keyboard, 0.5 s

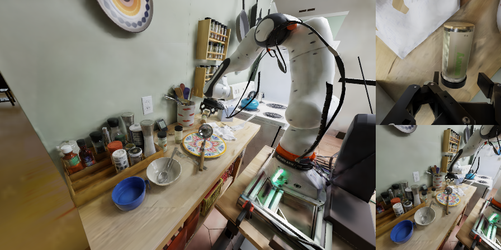R 170 396 993, -19 95 25, -95 -25 20, 65. Camera 457, 2 45 89, 100 -5 0

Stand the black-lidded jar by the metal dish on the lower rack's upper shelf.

> d14 r9 w24 k14 q3 x1
